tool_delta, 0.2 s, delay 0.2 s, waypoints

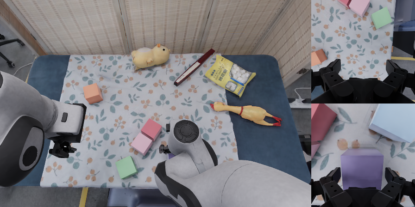R 76 812 130, 1 100 0, 100 -1 3, 85. L -258 555 141, 1 100 4, -4 4 -100, 85. Camera 873, -2 91 40, 100 2 0

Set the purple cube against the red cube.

R501499514500500500500
